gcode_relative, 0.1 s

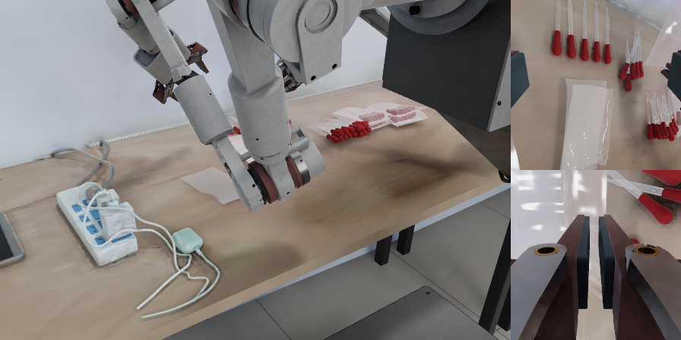R 600 -40 112, 67 11 -73, -73 -5 -68, 5. L 574 187 179, 47 -57 -67, 1 -75 66, 77. Camera -372 612 569, 74 -45 -50, -53 -85 -1

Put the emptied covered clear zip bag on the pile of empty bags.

T1 G91 G1 X-25.0 Y24.4 Z-10.7 A0.5 B7.3 C-0.6 S0.0
T2 G91 G1 X0.0 Y0.0 Z0.0 A0.0 B0.0 C0.0 S77.8
